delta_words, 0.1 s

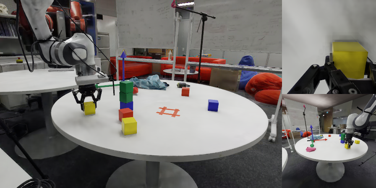R -252 306 788, 1 100 1, -88 1 -47, 50. Camera 333, 0 28 96, 100 -1 0

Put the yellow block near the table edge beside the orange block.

R right 38 up 33 near 20 ccw 14 close 40
